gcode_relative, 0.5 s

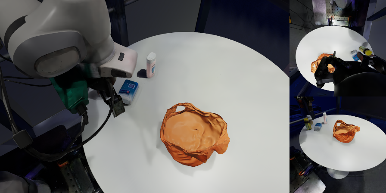R 376 5 234, 1 -2 -100, -2 100 -2, 87. Camera 286 -314 770, 30 44 -85, 83 -55 0

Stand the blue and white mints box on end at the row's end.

G91 G1 X70.6 Y76.3 Z-73.1 A-1.4 B11.5 C15.6 S87.6
